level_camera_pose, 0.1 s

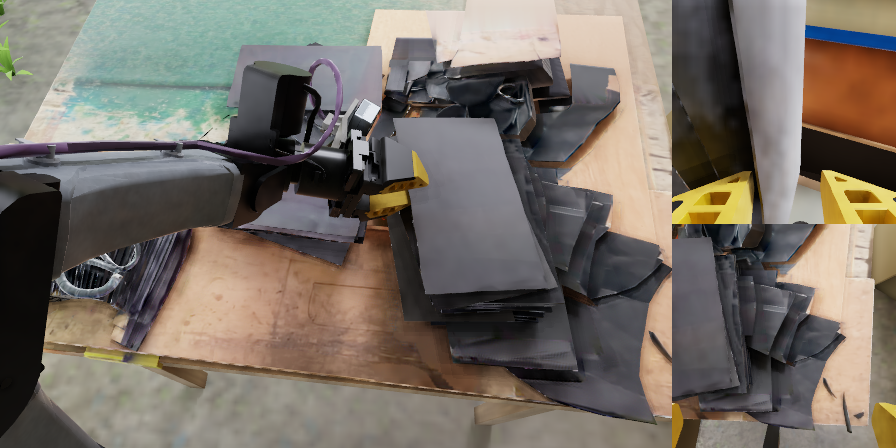R 285 251 181, 3 88 47, 100 2 -9, 93. L 68 427 276, 95 31 -1, 31 -95 3, 31. Camera 568, -4 88 47, 100 5 0
R571563295503588547600502491093 L517607319595531499531405503031

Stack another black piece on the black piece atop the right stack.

L515608317591541499541409506032
